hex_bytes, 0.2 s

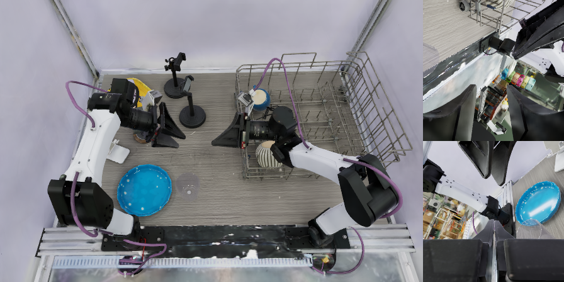R 5 706 405, -100 -6 1, -4 77 64, 0. L -110 700 408, 82 56 8, 55 -82 15, 39. Camera 968, -1 87 50, 100 1 0

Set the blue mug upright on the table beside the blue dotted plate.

8938BD7DA6D886C95CD3D8008008008008008008A9
